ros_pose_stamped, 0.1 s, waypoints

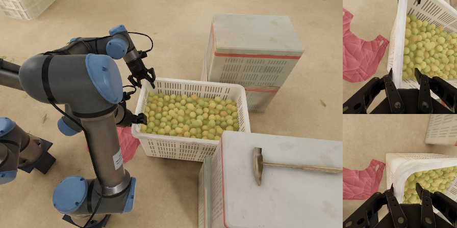R 569 -84 281, -3 -48 -88, 51 -76 40, 57. L 372 -188 286, 46 -13 -88, 52 -76 39, 57. Camera 42 -585 1073, 48 32 -82, 56 -83 0
right_pose: {position: {x: 0.5691, y: -0.0844, z: 0.2810}, orientation: {x: 0.934, y: 0.255, z: -0.081, w: 0.235}}
right_gripper: {position: 0.0566}
left_pose: {position: {x: 0.3720, y: -0.1880, z: 0.2862}, orientation: {x: 0.916, y: 0.314, z: 0.205, w: 0.141}}
left_gripper: {position: 0.0568}

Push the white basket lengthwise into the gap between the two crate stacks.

right_pose: {position: {x: 0.5733, y: -0.0905, z: 0.2861}, orientation: {x: 0.935, y: 0.255, z: -0.078, w: 0.233}}
right_gripper: {position: 0.0564}
left_pose: {position: {x: 0.3737, y: -0.1922, z: 0.2913}, orientation: {x: 0.916, y: 0.314, z: 0.203, w: 0.148}}
left_gripper: {position: 0.0562}
